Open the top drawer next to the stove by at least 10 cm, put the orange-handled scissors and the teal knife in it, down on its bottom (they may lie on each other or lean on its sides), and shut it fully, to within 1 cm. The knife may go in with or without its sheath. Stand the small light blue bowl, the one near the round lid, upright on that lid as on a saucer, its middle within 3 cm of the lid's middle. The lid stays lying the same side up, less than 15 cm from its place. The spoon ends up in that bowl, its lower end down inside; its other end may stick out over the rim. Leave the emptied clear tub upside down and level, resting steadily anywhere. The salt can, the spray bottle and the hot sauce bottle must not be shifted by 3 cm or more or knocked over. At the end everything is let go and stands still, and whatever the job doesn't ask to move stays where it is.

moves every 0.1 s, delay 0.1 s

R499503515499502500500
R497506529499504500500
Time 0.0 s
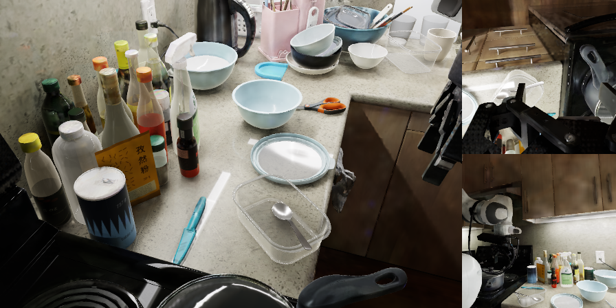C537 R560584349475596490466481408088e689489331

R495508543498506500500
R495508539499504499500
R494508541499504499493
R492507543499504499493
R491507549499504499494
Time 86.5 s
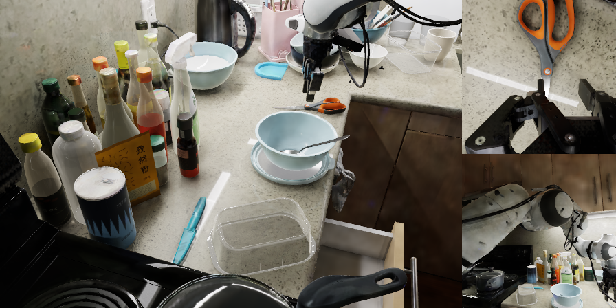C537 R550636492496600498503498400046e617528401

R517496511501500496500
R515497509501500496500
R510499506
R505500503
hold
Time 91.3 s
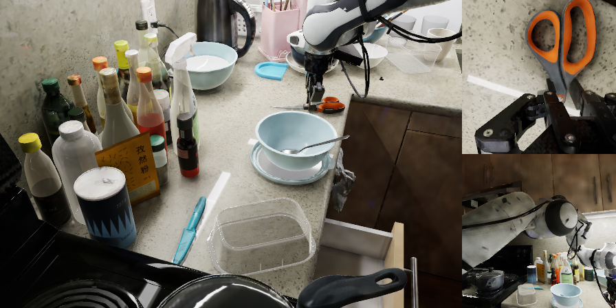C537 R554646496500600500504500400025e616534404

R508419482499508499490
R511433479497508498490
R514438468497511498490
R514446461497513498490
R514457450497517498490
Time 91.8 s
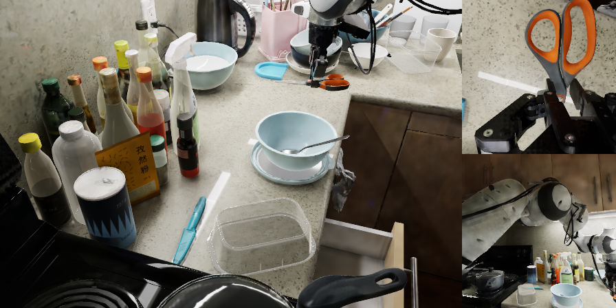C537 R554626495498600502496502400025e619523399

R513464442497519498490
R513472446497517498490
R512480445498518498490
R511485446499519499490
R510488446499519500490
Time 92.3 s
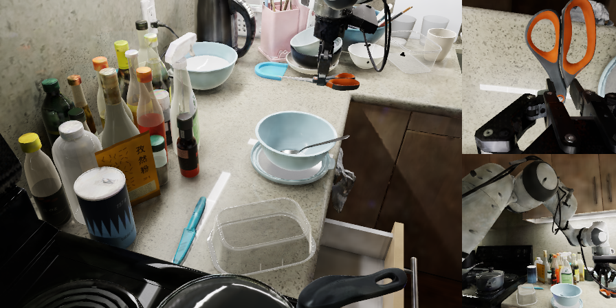C537 R555618479500600500478500403025e622510389

R510489444499520500490
R510488443500521500490
R510487445500520501490
R509486444500520501490
R510486444500521501490
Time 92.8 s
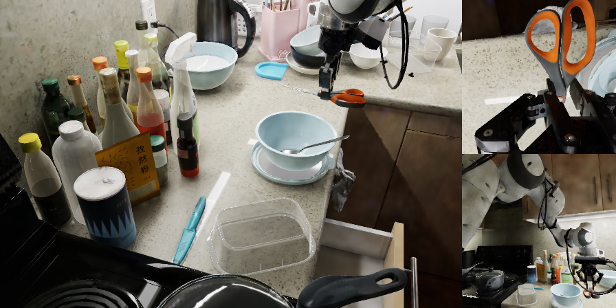C537 R555619461500600500457500410025e625501379

R510486446500520501490
R510487446500521501490
R510487446500521500490
R510487448500520500490
R510487448500520500490
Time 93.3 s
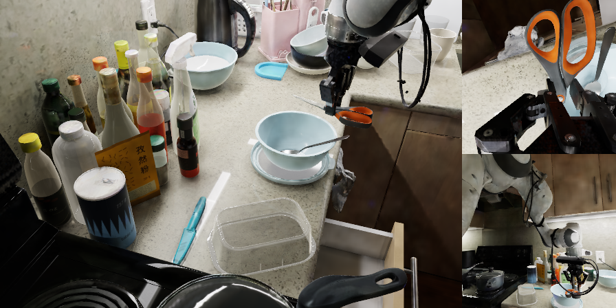C537 R555619443500600500437499422025e629495370

R510488448500520500490
R510488451501520500490
R510488450501520500490
R510488449501520500490
R509488451501519500490
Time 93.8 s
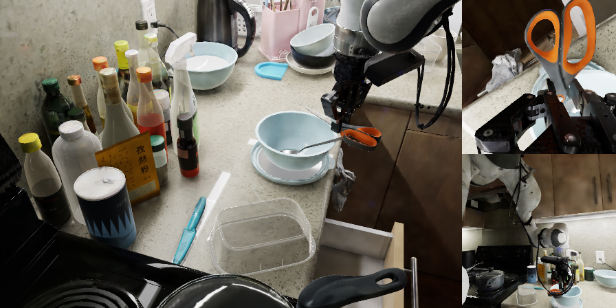C537 R555618425499600499421499439024e634490361

R509488450501519500490
R509488450501519500490
R509489451501519500490
R508489451501519500490
R508489450501520500490
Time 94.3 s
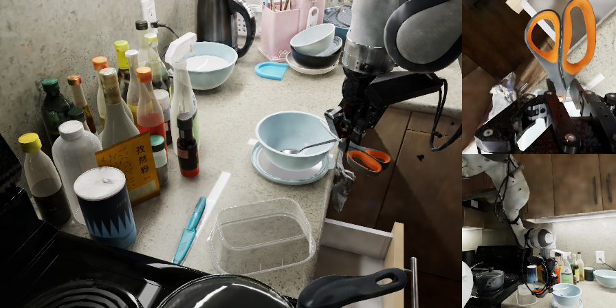C537 R556618407499600499409499458024e640487355

R508489452501519499490
R508490452502519499490
R507491452502519500490
R507492455502518500490
R506499456501516500490
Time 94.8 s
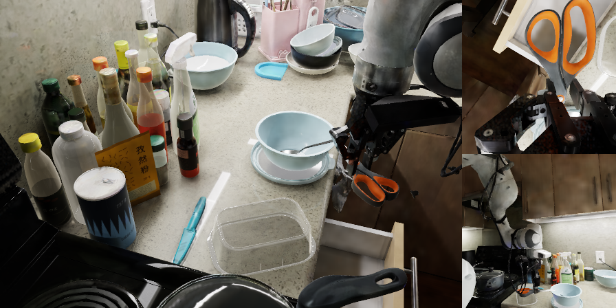C537 R556618388500600499402499479024e645485349

R505505458501515500490
R505507464501513500490
R503516468500510500490
R500523472500507500490
R498528475500506500490
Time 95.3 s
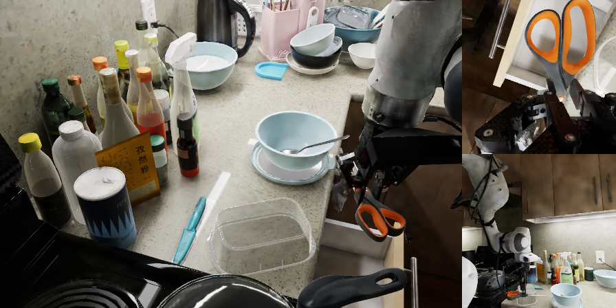C537 R557623374499600500400499493024e645485346

R498522482500505499490
R497521486500504499490
R496518489
R496517490
R497516491
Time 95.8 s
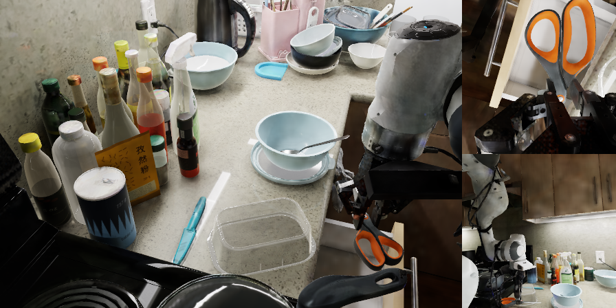C537 R556632368498600500400498496024e639486347

R497513492
R497510494
R497508494
R497507495
R497507495
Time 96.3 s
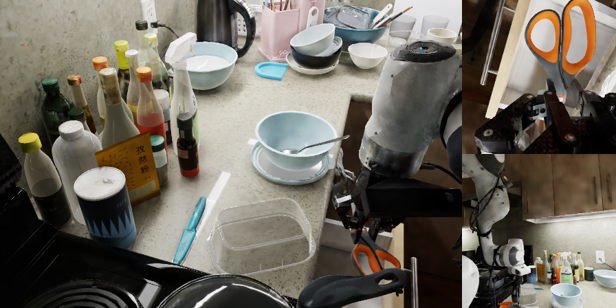C537 R556637365498600500400498496024e635488349

R497507495
R497504496
R497501498
R497499499
R497497500
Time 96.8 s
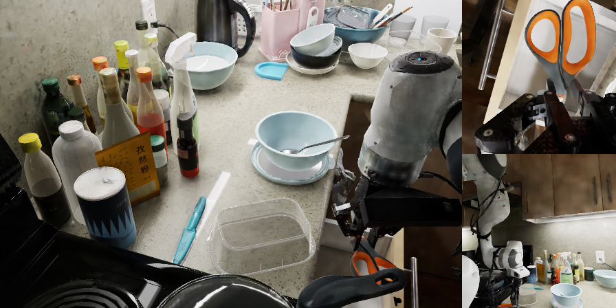C537 R555640364499600500400499497024e632489349

R497497500
R497497500
R498497500
R499498501
R501499501
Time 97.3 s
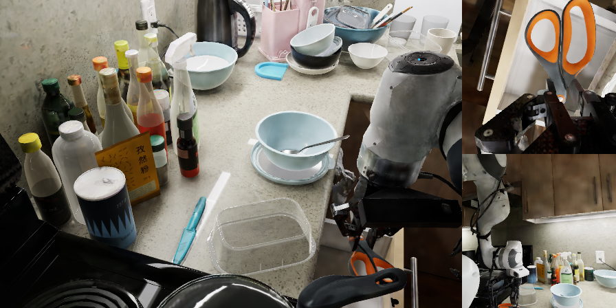C537 R554639363498600500400498498024e632489349

R502499502
R502500502
R502500501
hold
hold
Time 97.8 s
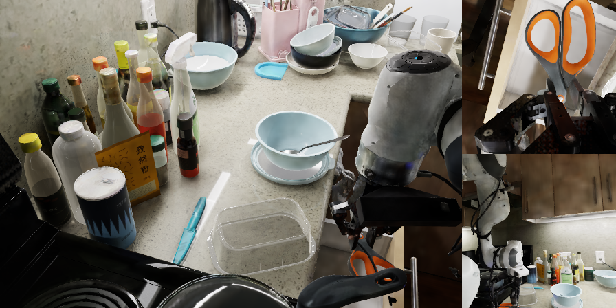C537 R555639364499600500400499498024e632489349

hold
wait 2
R500515500
R500530500
R499531499
R496540499
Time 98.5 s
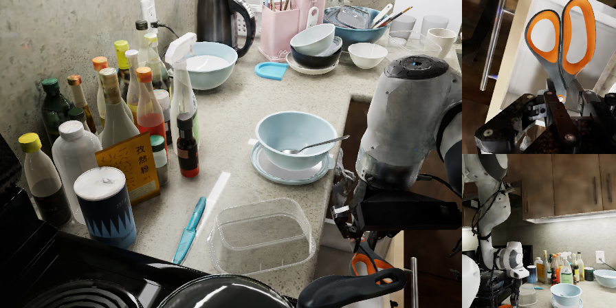C537 R556642364501600501400501498024e630490350

R494545499
R493535499
R494535499
R494534499
R494535499500499503490
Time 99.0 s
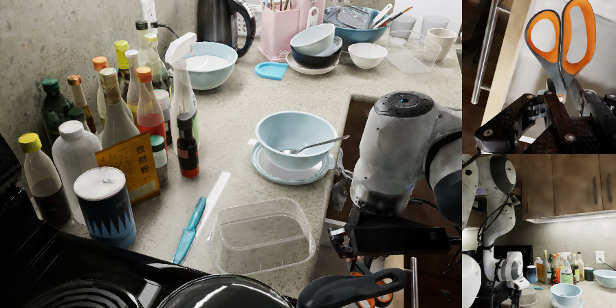C537 R556655363502600500400502498024e619496354

R495537498
R495538498
R495536498500499502490
R495529499
R494524499
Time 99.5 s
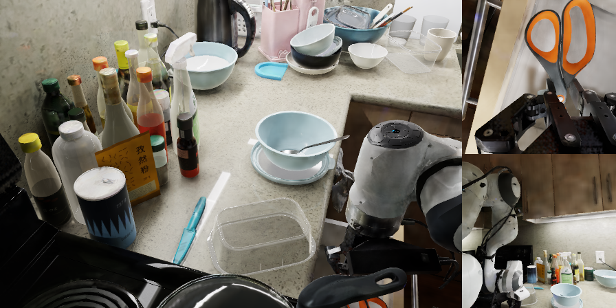C537 R557667363502600501400502496024e609503355

R493520499500500503490
R494517499500500504490
R495515499500500504490
R495512499500500503490
R496511499499501503490
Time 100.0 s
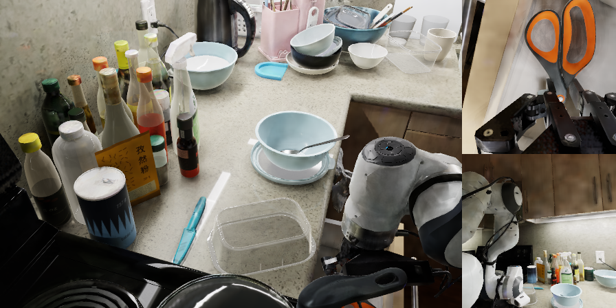C537 R556674363502600501400502495024e603509356

R495511499499501503490
R495511499500501503490
R496510499500501503490
R496508499500501503490
R496505498500501503490
